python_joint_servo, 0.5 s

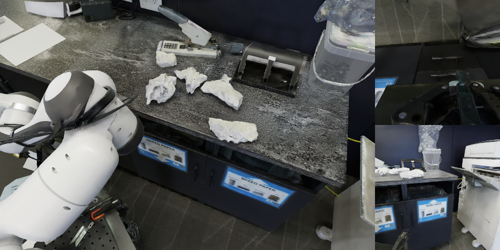R joints 12 68 69 -128 -98 114 111, 86 521 -100, 19 9 -98, -50 87 -1, 0. Camera 271 -220 749, 32 49 -81, 84 -54 1
arm.servo_j([0.212, 1.191, 1.202, -2.234, -1.708, 1.992, 1.932])
arm.gripper.move(0.000)

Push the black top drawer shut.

arm.servo_j([0.276, 1.236, 1.142, -2.073, -1.774, 2.014, 1.894])
